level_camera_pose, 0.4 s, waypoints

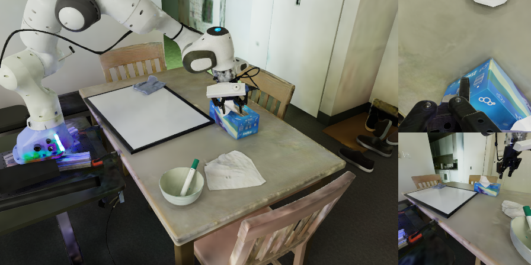R 131 642 1127, 21 97 15, -96 18 21, 63. Camera 822, 0 55 84, 100 0 0
R533661532521597515404518521063

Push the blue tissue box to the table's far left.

R546664532519596522404523482068
